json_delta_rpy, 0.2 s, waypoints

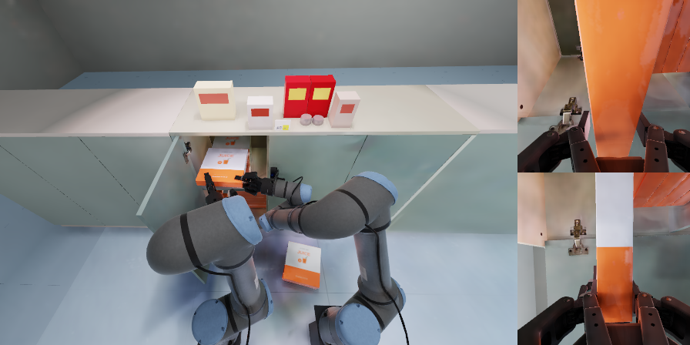R 496 181 202, 23 97 -1, -4 0 -100, 37. L 506 317 202, 91 41 -3, -4 0 -100, 55. Camera -55 53 876, 67 4 -75, 3 -100 -3

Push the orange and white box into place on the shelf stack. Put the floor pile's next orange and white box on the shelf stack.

{"right": {"position": {"x": -0.1, "y": -0.1, "z": 0.3}, "rotation": {"roll": 0.1, "pitch": 0.0, "yaw": 0.1}, "grip": 0.78}, "left": {"position": {"x": 0.4, "y": 0.2, "z": -1.4}, "rotation": {"roll": -0.2, "pitch": 0.2, "yaw": 0.1}, "grip": 0.15}}
